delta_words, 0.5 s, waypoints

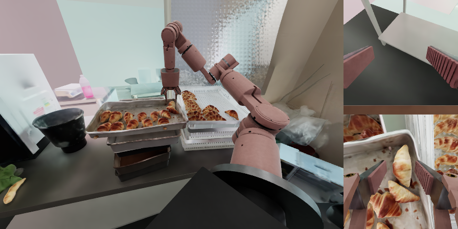R -4 259 650, 2 93 38, 100 -1 -3, 48. L -731 740 33, -53 68 50, 69 2 72, 81. Base. Head -44 29. Camera 567, 0 48 87, 100 0 0

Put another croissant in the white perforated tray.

R left 4 down 22 ccw 3 close 1 L right 0 tipaway 0 E501500
